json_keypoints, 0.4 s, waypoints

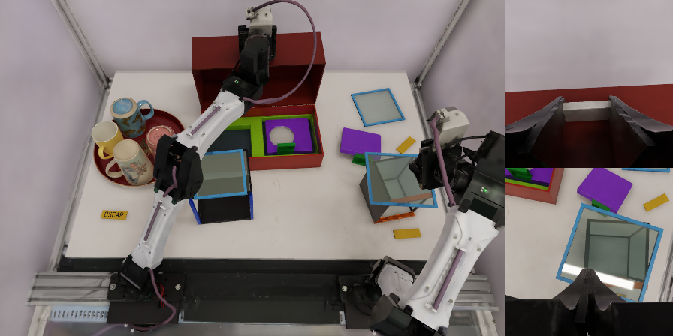R 214 -335 305, 79 22 -58, 27 -96 0, 0. L 626 14 303, 100 1 -1, 1 -100 1, 44. Camera -174 9 981, 49 2 -87, 1 -100 -1
{"right": {"points": [119.5, -361.2, 374.5, 211.4, -325.6, 305.2, 216.7, -344.8, 305.3]}, "left": {"points": [506.3, 12.3, 304.3, 626.7, -18.5, 303.6, 626.0, 45.7, 303.1]}}

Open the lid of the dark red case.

{"right": {"points": [119.5, -361.2, 374.6, 211.4, -325.6, 305.4, 216.7, -344.8, 305.5]}, "left": {"points": [505.7, 13.1, 303.2, 625.9, 3.1, 301.5, 625.6, 26.5, 301.4]}}
